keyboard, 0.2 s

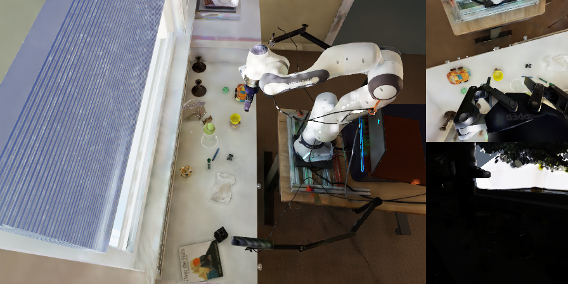R 178 1150 805, -2 100 -8, -31 -8 -95, 88. Camera 1394, 0 89 46, 100 0 0

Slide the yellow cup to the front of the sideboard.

> a12 f26 w6 i1 e1
